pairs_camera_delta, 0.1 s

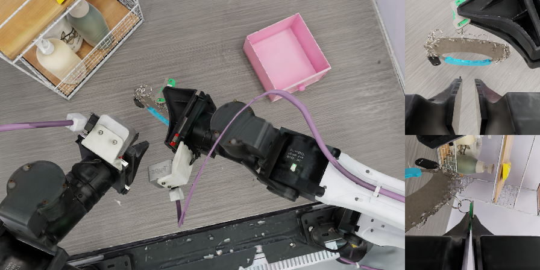R -60 -68 523, -84 -31 44, -31 -40 -86, 4. L -112 11 518, 52 -65 56, 83 55 -13, 16. Camera 764, 0 -18 -98

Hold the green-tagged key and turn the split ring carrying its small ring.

R: position x=-2 y=-1 z=-2 rotation rx=-0.1 ry=-0.5 rz=-0.4 grip=-4 | L: position x=-10 y=+3 z=-15 rotation rx=+2.8 ry=+0.4 rz=-0.1 grip=+1
